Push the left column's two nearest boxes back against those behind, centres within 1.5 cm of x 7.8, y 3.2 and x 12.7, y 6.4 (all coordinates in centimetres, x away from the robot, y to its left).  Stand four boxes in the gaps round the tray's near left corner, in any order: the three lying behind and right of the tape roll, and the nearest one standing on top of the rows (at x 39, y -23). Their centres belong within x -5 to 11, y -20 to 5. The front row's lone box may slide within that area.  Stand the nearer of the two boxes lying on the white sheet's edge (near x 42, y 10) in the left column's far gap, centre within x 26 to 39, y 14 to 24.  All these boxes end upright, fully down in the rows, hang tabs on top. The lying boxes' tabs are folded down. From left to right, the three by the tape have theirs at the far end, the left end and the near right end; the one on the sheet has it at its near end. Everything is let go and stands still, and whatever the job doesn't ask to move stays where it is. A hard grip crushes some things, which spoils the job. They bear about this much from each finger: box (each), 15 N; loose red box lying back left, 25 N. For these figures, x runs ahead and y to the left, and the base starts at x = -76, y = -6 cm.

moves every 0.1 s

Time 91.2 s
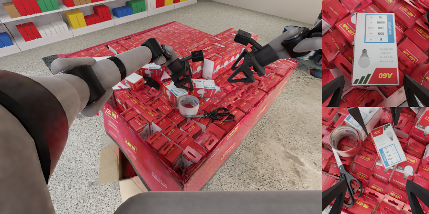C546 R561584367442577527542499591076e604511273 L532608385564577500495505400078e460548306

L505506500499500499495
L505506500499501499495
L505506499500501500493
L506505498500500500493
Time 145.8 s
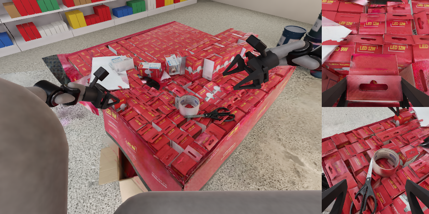C546 R555583356415550485483500598075e600520283 L450618374559564548567494426059e419537275

L496511497493499507500
L497509498494499506500
L497509498494500506500
L496511497493500507500
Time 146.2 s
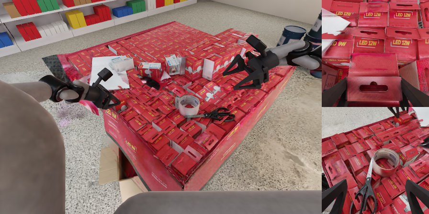C546 R555583356415550485483500598075e600520283 L450621374554572544568494427059e421536278

L495511496493500507500
L497509497494500506500
L497506497496500504500
L497504496497500502500
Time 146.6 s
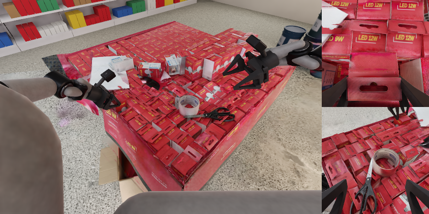C546 R555583356415550485482500598075e600520283 L450623374550577540568494427059e422536280

L497503496
L496503496
L496503497
L496503497
L497502497
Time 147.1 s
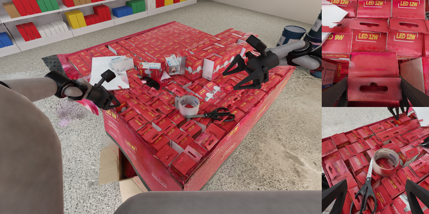C546 R555583356415550485483500598075e600520283 L450623374550577540568493427059e422536280

L498501497
L499501498
hold
hold
hold
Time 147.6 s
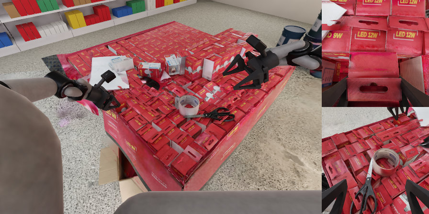C546 R555583356415550485482500598075e600520283 L450624373549578539568493427059e422536280

L500498500501500500511
L500498500501500500511
L500497501501500500507
L500497501
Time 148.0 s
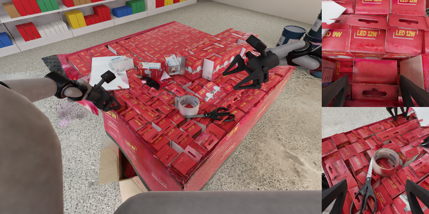C546 R555583356415550485482500598075e600520283 L449624373549578539568493427068e422536280

L500489501
L500482501
L497469498
L496459493
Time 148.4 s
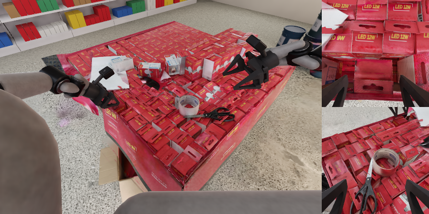C546 R555583356415550485482500598075e600520283 L449617371549578539568494427068e421531276

L486460478500499500521
L478464466500499500521
L475472464500499500512
L478475470
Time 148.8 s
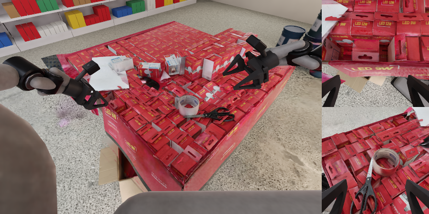C546 R555583356415550485482500598075e600520283 L441605358548579538568494427088e417520264

L488480479
L494483487
L499489495
L502495499
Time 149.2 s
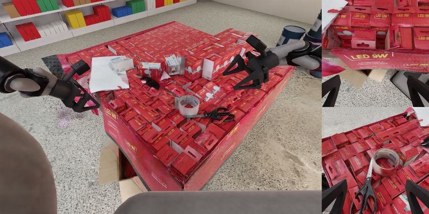C546 R555583356415550485482500598075e600520283 L437601353547579539568495427088e416516258

L504497501
L504497501
L504497501
L504497501
L503497501
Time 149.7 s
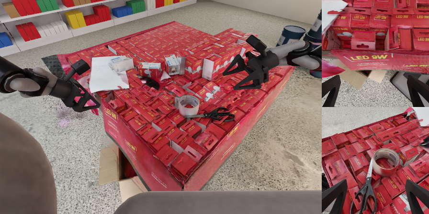C546 R555583356415550485482500598075e600520283 L438600353548579539568494427088e416516258

L502498500
L502498500
hold
hold
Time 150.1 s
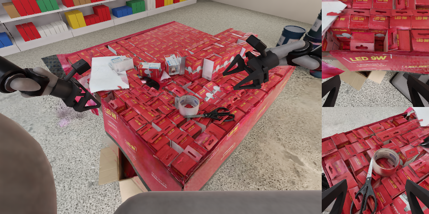C546 R555583356415550485482500598075e600520283 L439600353549578539568494427088e416516258

hold
hold
hold
hold
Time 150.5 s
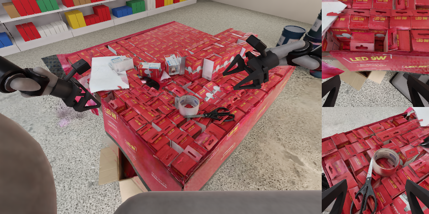C546 R555583356415550485482500598075e600520283 L439600353549578539568494427088e416516258

hold
hold
hold
hold
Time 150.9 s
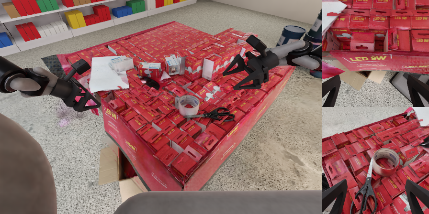C546 R555583356415550485482500598075e600520283 L439600353549578539568494427088e416516258

hold
hold
hold
hold
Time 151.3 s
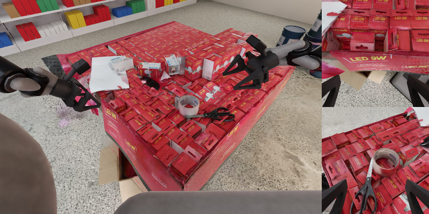C546 R555583356415550485482500598075e600520283 L439600353549578539568494427088e416516258

done
